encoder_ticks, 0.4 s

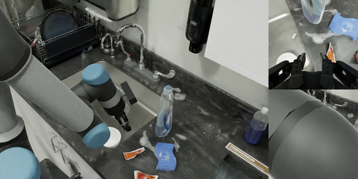R joints -193 -84 147 -173 -94 11, 413 21 114, 31 -14 -94, -42 -91 0, 34. Camera -64 -488 903, 54 52 -66, 70 -71 0
-153,1093,3725,79,979,2170,34

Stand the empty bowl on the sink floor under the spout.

53,1312,3578,150,929,2156,34
